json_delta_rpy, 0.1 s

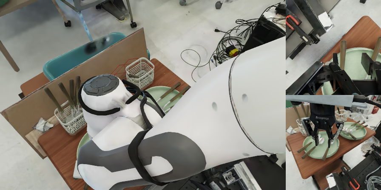R 436 195 125, -16 15 -98, 69 72 0, 46. Camera 236 252 822, 42 -35 -84, -64 -77 0

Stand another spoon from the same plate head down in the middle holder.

{"arm": {"position": {"x": 0.1, "y": 0.2, "z": 0.4}, "grip": 0.52}}
